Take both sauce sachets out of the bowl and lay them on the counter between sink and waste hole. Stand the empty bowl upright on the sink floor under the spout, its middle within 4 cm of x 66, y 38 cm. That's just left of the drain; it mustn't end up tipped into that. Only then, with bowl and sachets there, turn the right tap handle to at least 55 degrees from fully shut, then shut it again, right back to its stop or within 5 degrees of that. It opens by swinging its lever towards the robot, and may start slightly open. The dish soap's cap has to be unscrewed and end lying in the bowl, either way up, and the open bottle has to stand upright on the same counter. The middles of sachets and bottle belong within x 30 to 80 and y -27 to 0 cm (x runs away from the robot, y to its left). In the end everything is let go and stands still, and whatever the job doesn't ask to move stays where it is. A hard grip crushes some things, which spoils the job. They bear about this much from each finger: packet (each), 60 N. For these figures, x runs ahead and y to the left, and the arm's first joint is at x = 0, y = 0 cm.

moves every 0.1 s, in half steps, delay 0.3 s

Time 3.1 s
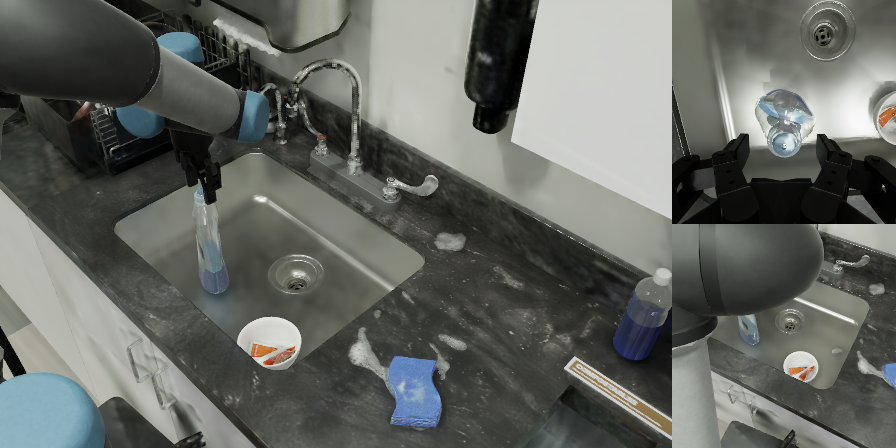C542 R437705503500600500562500422060

R502504500
R502504498
R504502498500500500460
R504502500500500500460
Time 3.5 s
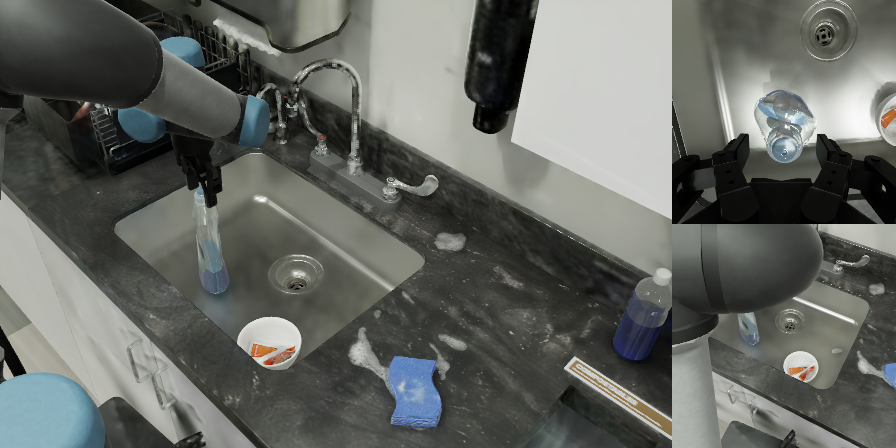C542 R437707503500600500562500422060

R502502500500500500460
R502500500500500500460
R502500500500500500470
R500500500500500500469
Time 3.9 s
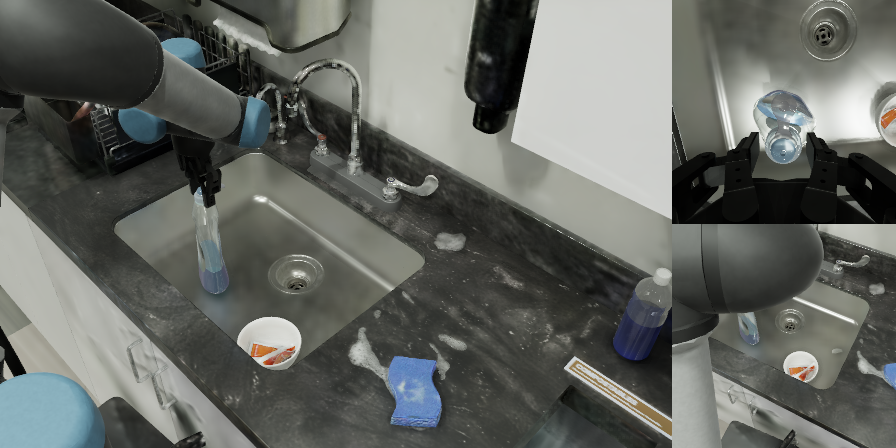C542 R437707503500600500562500422037

R500490498500500500469
R502478498
R501448494
R503424494
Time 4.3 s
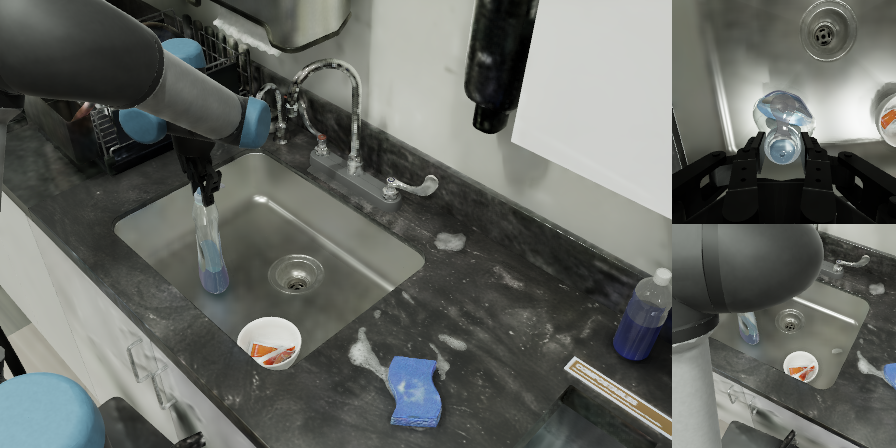C542 R437707502500600500562500422031

R517398486
R530392481
R555398468
R572412460
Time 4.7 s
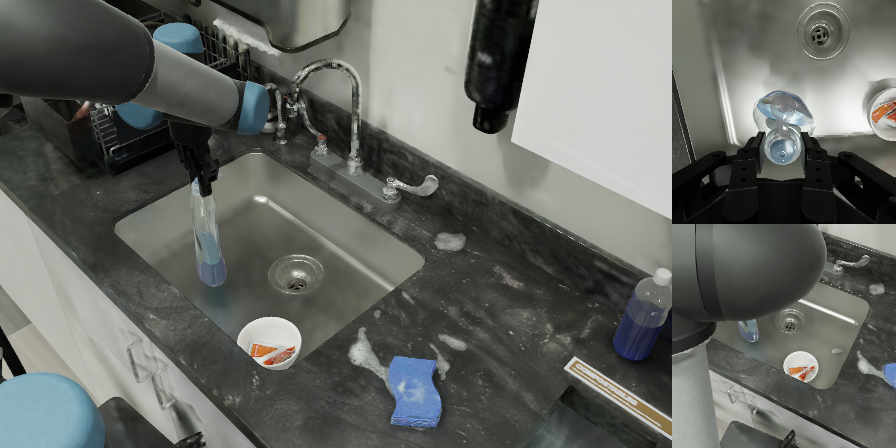C542 R437696501500600499562500422031

R586424455
R588430453
R588432453
R587432451
